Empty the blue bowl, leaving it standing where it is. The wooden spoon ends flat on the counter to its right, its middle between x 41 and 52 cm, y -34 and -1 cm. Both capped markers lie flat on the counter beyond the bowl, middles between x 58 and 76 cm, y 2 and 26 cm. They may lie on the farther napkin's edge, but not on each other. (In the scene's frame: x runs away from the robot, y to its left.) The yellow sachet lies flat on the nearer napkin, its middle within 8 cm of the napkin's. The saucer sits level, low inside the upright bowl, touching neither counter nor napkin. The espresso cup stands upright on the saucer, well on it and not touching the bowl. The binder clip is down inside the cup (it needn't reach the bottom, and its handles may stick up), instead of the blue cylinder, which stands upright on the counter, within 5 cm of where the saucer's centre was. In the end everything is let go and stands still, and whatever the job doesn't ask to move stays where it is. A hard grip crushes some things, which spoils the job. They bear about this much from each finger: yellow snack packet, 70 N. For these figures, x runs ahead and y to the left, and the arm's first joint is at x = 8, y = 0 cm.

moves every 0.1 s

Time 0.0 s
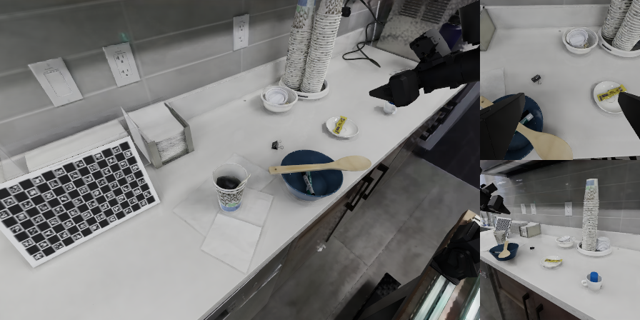C547 R582573373453562563580499560087

R493513496498492494460
R486525491497483488460
R479539486495473481473
R476545484494469478494
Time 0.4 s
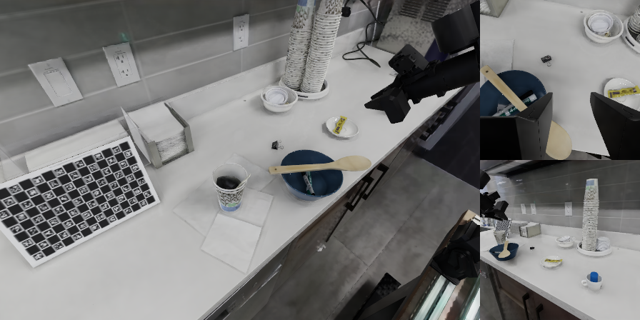C547 R576584369452574546561490579041

R475548483493467477509
R475547484493467477500
R476547484493466477500
R476547484493466476500
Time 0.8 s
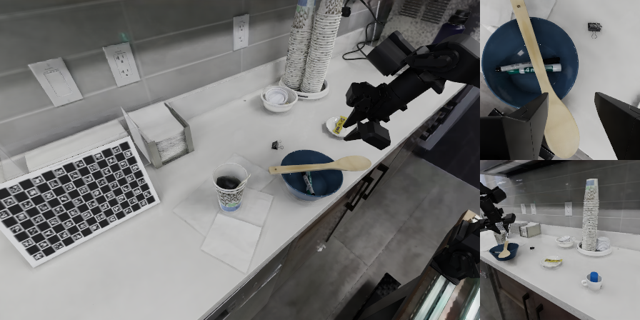C547 R566604363464592516514488598043

R480538486495473481500
R484531489496479485500
R492516495498489493500
R497505499499496498500
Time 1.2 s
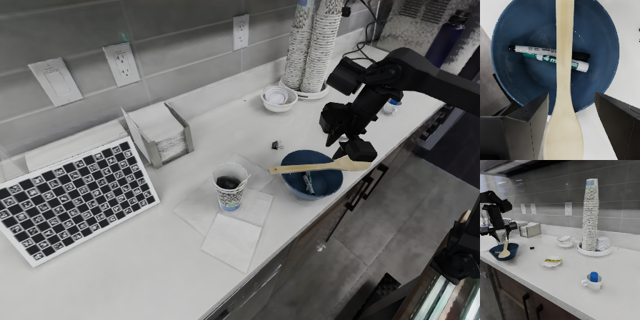C547 R561615359478598503487494599043

hold
hold
hold
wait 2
R496509498498500497500
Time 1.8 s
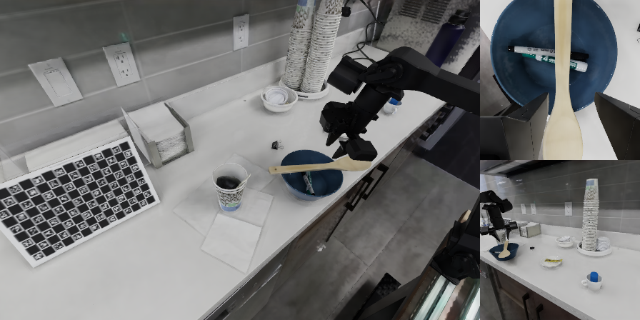C547 R561614360478597503488494599043

R492518497497500495500
R490523496496500494500
R491524497496500495500
R493520499498500497500
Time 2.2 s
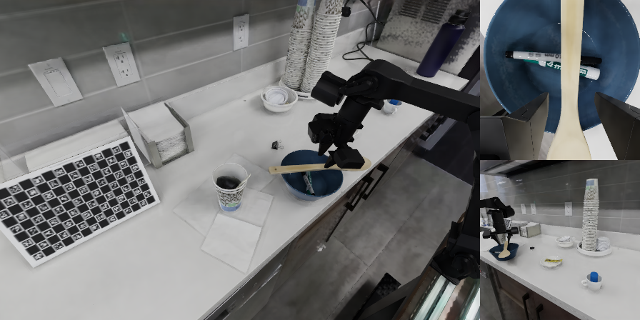C547 R557622358485599498487500599043

R496517500
R497515499
R497514499499500499500
R499509500499500499460
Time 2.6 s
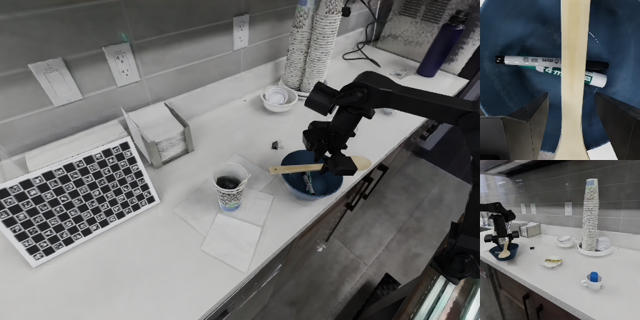C547 R556629358486599497487501599036

R500503500500500500460
R500501500500500500471
R500500500500500500484
R500500500500500500484
R500500500500500500484
hold
R504491505501501501490
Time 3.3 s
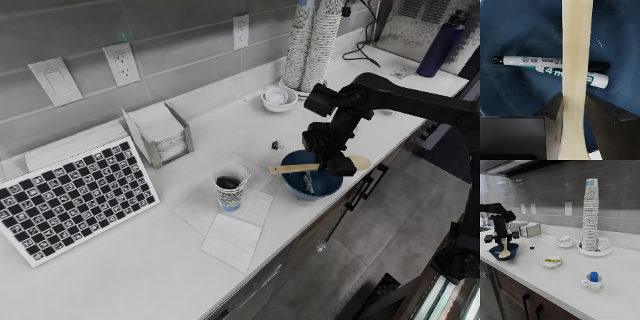C547 R556629358486599497488501599017

R507482509
R520483526501503502490
R531489538501505502490
R539498547501506501490
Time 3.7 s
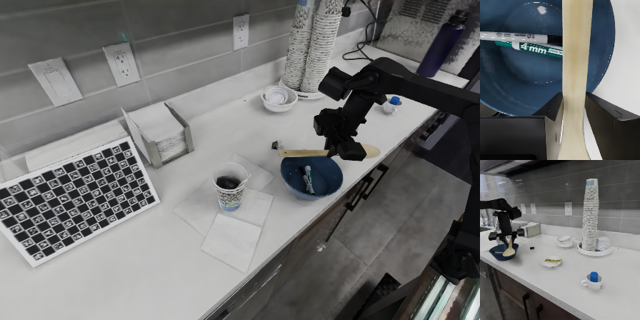C547 R563624367484599499492500600017

R540501548502505500490
R536512544501505499490
R533520540500505500490
R521533525499503499490
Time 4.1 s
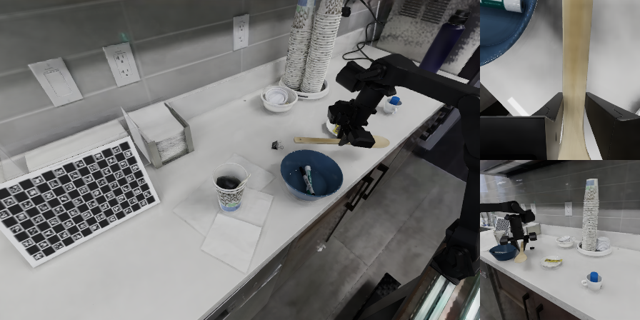C547 R580630385485599501500499600017

R513542514498503499490
R504535505
R502525502499501499490
R500518501
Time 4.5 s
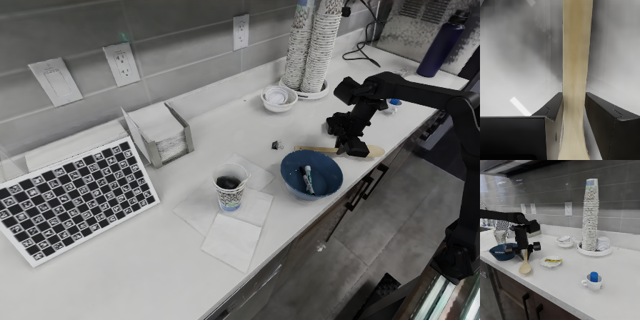C547 R582642387485599499502501600017

R499516500
R500510500500500500524
R500504500500500500524
R500500500500500500522
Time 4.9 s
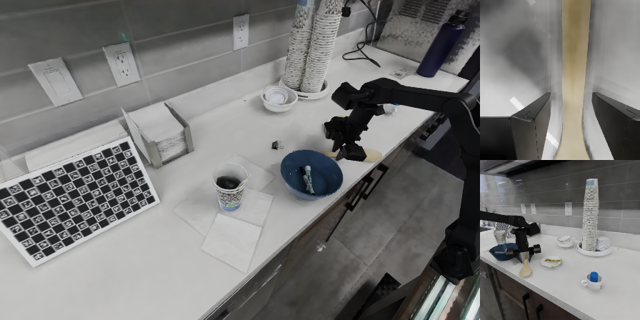C547 R582646387486599499502501600040

hold
hold
hold
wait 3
R501487501501507501500
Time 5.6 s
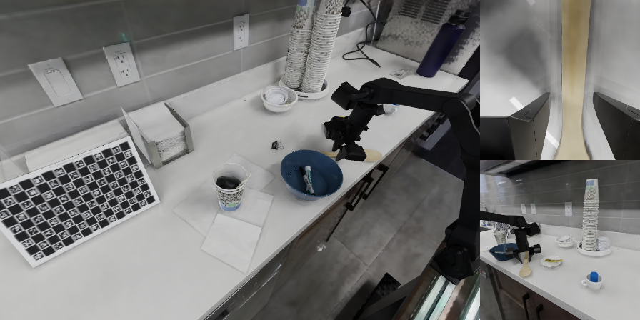C547 R582645387486599499503501600039

R501473502502515502500
R502464509505528504500
R504462514506537505500
R506470520507541506500
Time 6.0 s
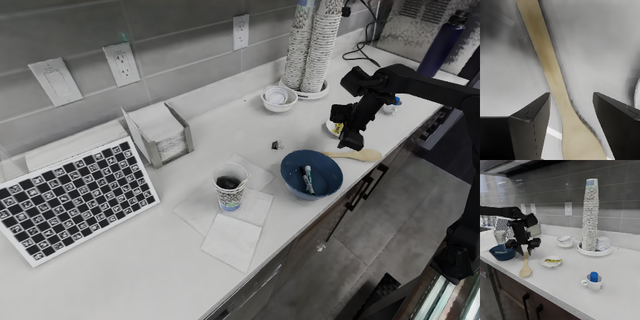C547 R583633391483598512542496591039

R508477522507541506500
R507485522507541506500
R507488522507541506500
R508491523507542506500
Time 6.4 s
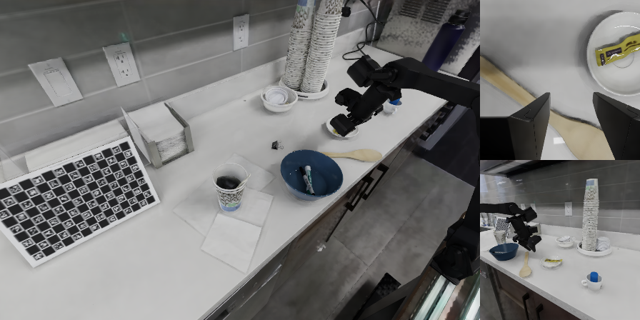C547 R586627400489595530585493553039

R508493524507541506500
R508495524507541506500
R509497524507541506500
R509497524507541506500
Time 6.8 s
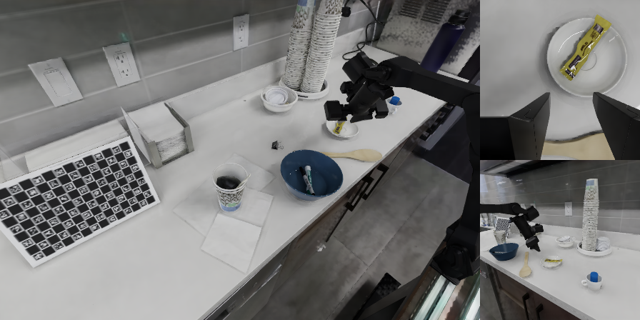C547 R590626409504591542600497498039

R509497525507540506500
R508498521506532504500
R506499516504525503500
R503499508502512502500
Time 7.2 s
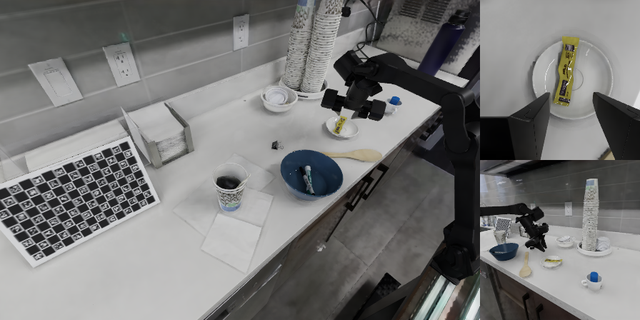C547 R593626417518588544591503458039

R501499502501504501500
hold
hold
hold
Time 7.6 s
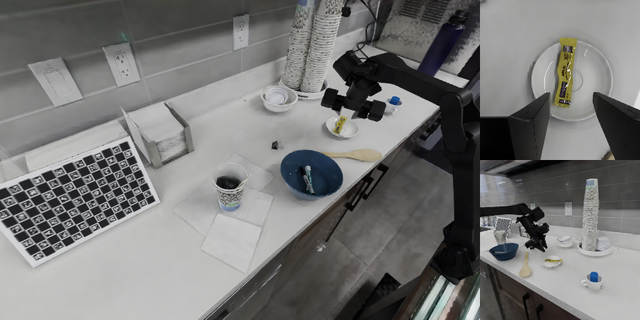C547 R593626417518588544590503457039

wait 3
R502510507500502500500
R503520514499505500500
R505527519498507499500
R505527521499507500500
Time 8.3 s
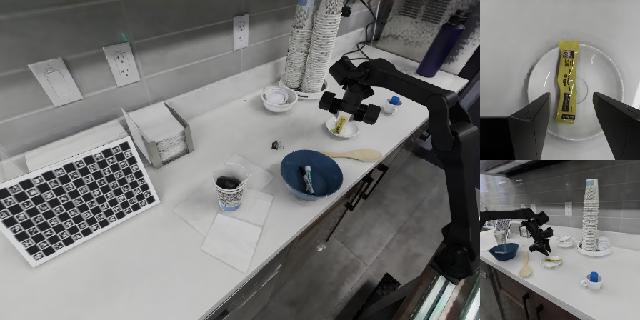C547 R594633422521589541587502451039

R505523516500505500500
R504519511
R503515508
R503514507
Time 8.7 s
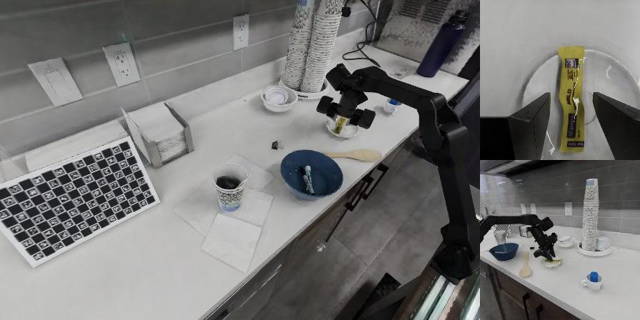C547 R596641427523588541585502448039

R502510504499500500495
R501504502499500500495
R500500500500500500490
R500500500500500500490
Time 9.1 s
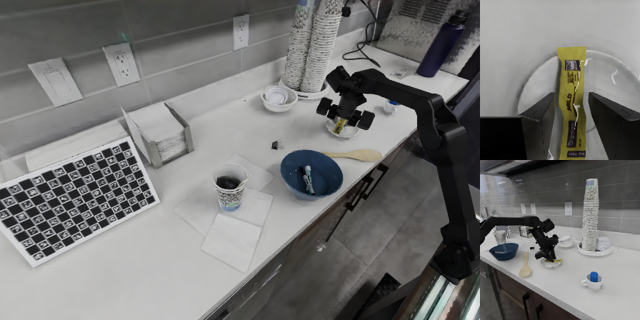C547 R597642427523589540585502448025

R500501500500500500495
R500499501500500500490
R500501500500500500490
R500500501500500500491
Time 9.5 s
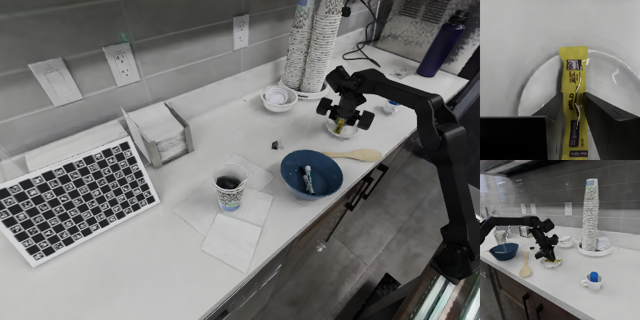C547 R597642427523589540585502448017

R500501500500500500492
R500500500500500500495
R500500500500500500493
R500499500500500500495
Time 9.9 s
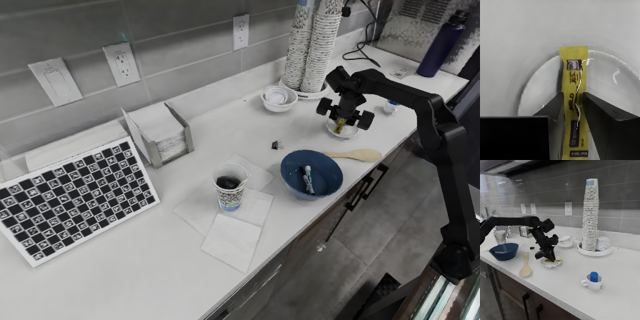C547 R597642427523589540585502448015

R500500500500500500495
R499486499503498502505
R499472498505497503500
R492463486507492503500
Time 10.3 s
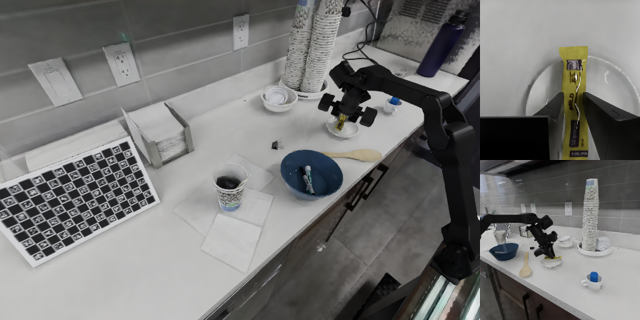C547 R596637427520588544586505450015

R486461475507489503500
R477475458504484501500
R471486447501482499500
R468495439499481497500
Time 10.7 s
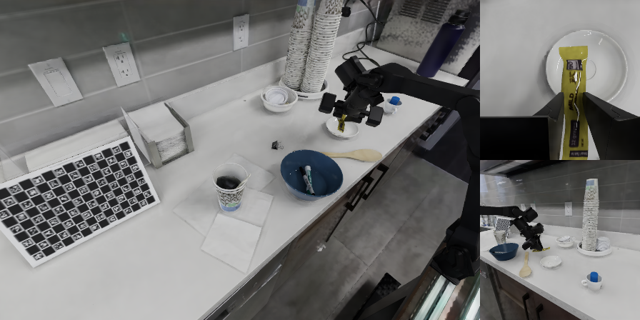C547 R588626413509585552594509468015

R467496438498481497500
R469496438498480497500
R469496438499480497500
R468497437499480497500
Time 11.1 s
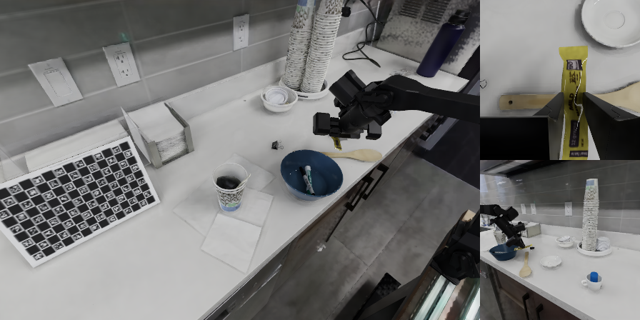C547 R572624385497586551600505499015

R468496438498481497500
R468497438498481497500
R468497439499481498500
R465498440499481498500
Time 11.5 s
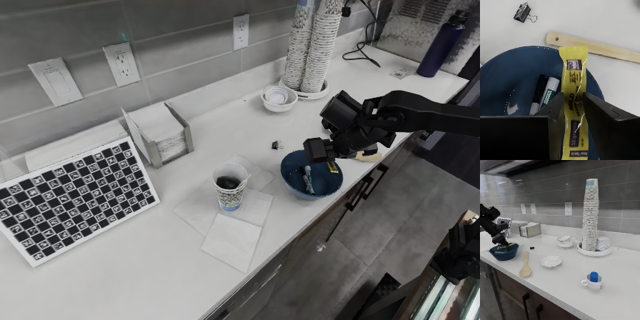C547 R558622361486587546597502525015

R461499442499481499500
R456501447500481500500
R452504450501480500500
R450504452501480500500
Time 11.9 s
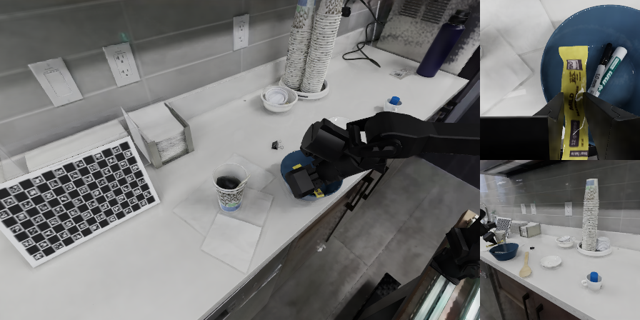C547 R542623342476588542588501547015

R450504452501480501500
R450505452501481501500
R449504451501481501500
R449505452501481501500
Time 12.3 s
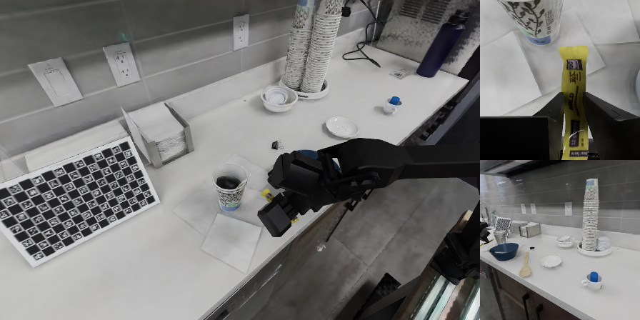C547 R521625324465587535572501569015

R449507453500480501500
R454518466500483499500
R459527479500487497500
R472529494501492496500
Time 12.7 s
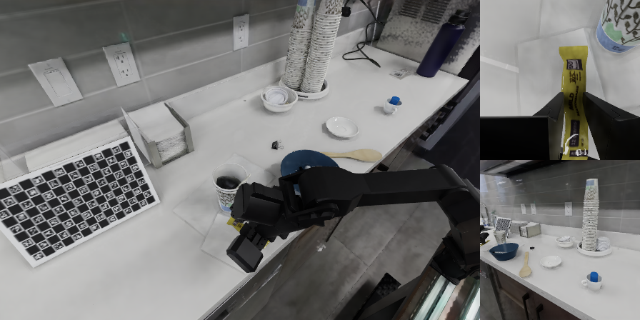C547 R501634310459588525553500585015

R483524501500496497500
R490519505
R491516504
R495509502500500500523
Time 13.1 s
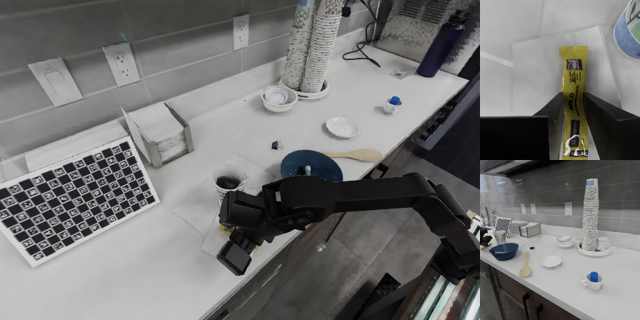C547 R497641311461589524551499586015

R498503500500500500523
R500501500500500500515
hold
hold
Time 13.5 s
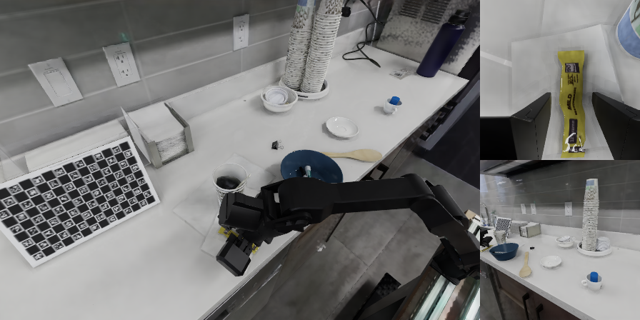C547 R497642311461589524551499586038

hold
hold
R506489498500502501500
R511478496499503503500
R521469499498508503500
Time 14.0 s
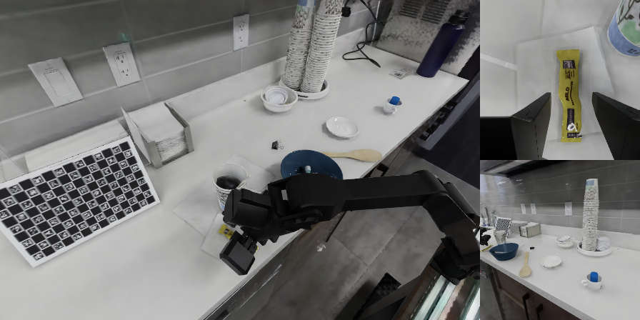C547 R499636310459588525554501584038

R529468503497513502500
R538472514495519500500
R542477522494522499500
R547486533493525496500
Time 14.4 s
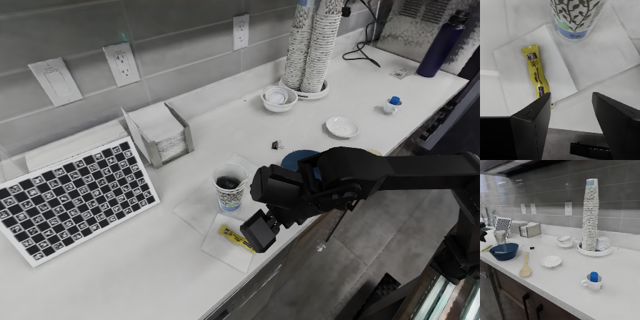C547 R512626315465589528571506570038

R549492538492527494500
R549497541492529493500
R549498542492529493500
R548498540492528494500
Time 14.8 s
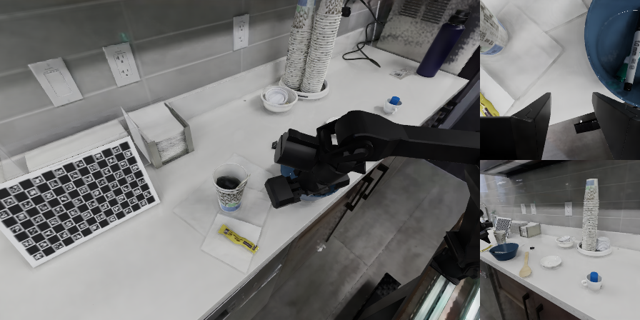C547 R534622332486595529595504532038

R547498539491527494500
R537499532493521495500
R528499524495516496500
R513499510498507498500
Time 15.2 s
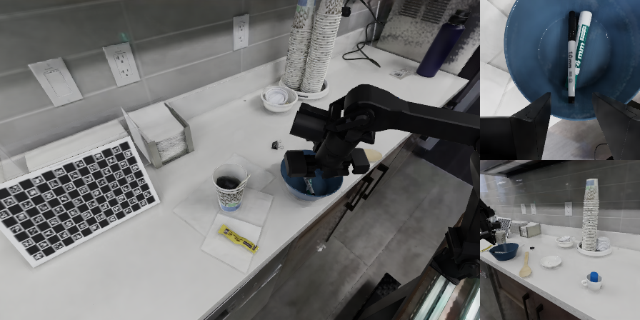C547 R549622343499597522600500506038

R504500503
hold
hold
hold
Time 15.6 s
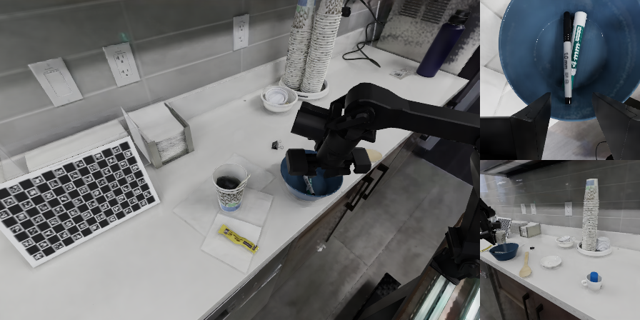C547 R549621343499598522600500505038

hold
R500511504
R499522508
R499528510499500499500
R499529510
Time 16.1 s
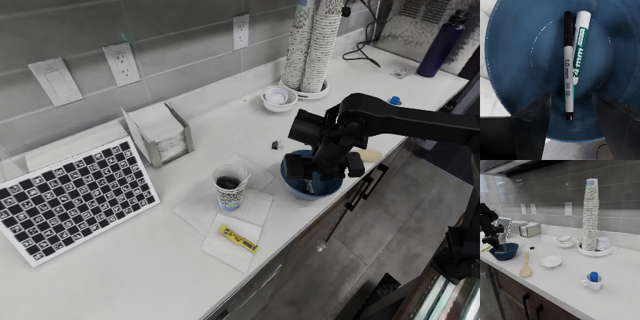C547 R549628346499598522600500504038

R499525507
R499519505500500499500
R500515504
R500516503
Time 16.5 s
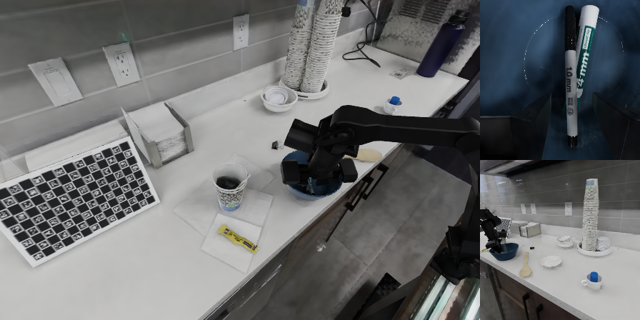C547 R549637348500598521600499504038

R500510502500499500462
R501505500500499499462
R500501500500500499477
R500500499500500500492
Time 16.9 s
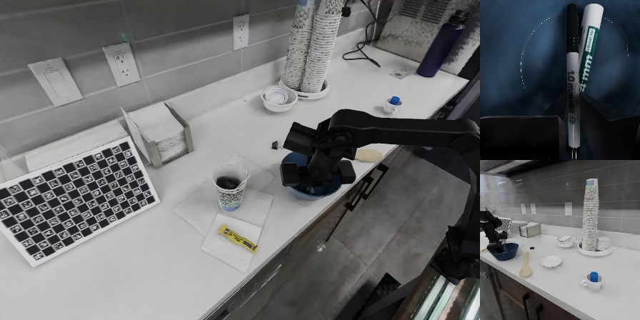C547 R549639349500598522600498505008

R500500500500500500492
R500500500499500500492
hold
hold
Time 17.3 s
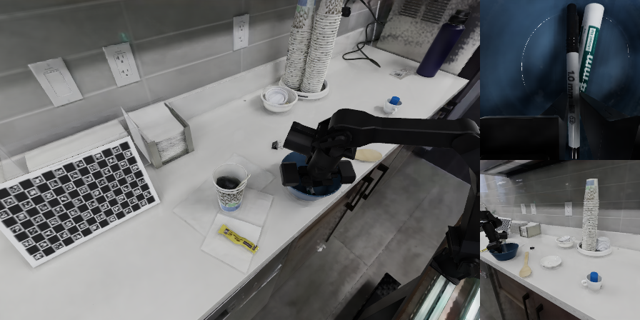C547 R549639349500598521600499505008

hold
hold
R500487500501499500492
R500474500502497501492
R495460507504493503492
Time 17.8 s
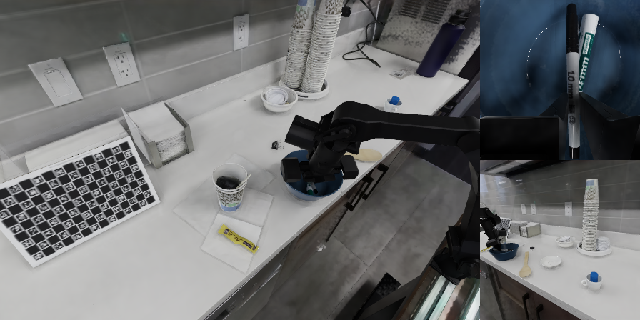C547 R548632349499597523600499508008

R491456512506490504492
R476465528510484507492
R466479541513479508492
R459492549515476508492
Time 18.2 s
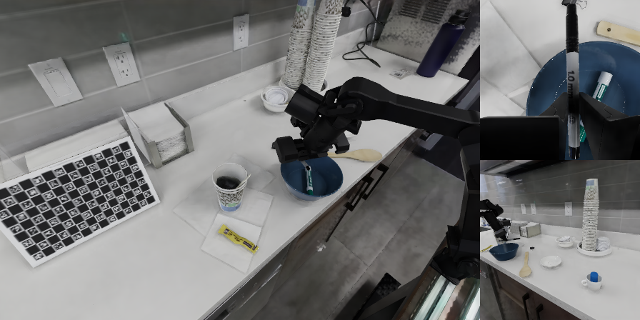C547 R538621362483592534595505532008

R456498552516476509492
R458509549513477507492
R462517545510478504492
R474532530504483497492
